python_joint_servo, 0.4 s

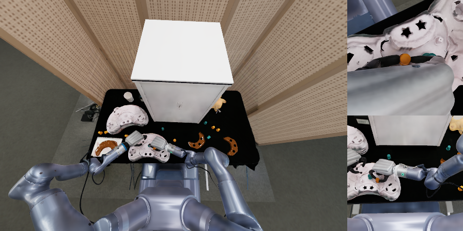R joints 71 -117 -4 -60 -79 48 0, 284 113 49, -36 36 -86, 51 85 14, 16, tips 6 102 105, -7 121 136, -14 88 86, -30 82 72, -47 87 67. L joints -37 -75 8 -89 91 53 2, 330 197 89, -18 -29 -94, 86 -51 0, 33, tips -14 105 115, -4 132 140, 8 84 88, 24 83 75, 41 91 65. Camera 222 -24 901, 37 -1 -93, 0 -100 2
right.servo_j([1.233, -2.038, -0.068, -1.040, -1.379, 0.837, 0.003])
right.gripper.move(0.016)
right.move_thumb(0.006, 0.102, 0.105)
right.move_index(-0.007, 0.121, 0.136)
right.move_middle(-0.014, 0.088, 0.086)
right.move_ring(-0.030, 0.082, 0.072)
right.move_little(-0.047, 0.087, 0.067)
left.servo_j([-0.640, -1.313, 0.147, -1.545, 1.584, 0.934, 0.043])
left.gripper.move(0.033)
left.move_thumb(-0.014, 0.105, 0.115)
left.move_index(-0.004, 0.132, 0.140)
left.move_middle(0.008, 0.084, 0.088)
left.move_ring(0.024, 0.083, 0.075)
left.move_little(0.041, 0.091, 0.065)

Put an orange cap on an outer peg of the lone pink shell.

right.gripper.move(0.039)
right.move_thumb(0.006, 0.100, 0.111)
right.move_index(-0.007, 0.128, 0.139)
left.gripper.move(0.039)
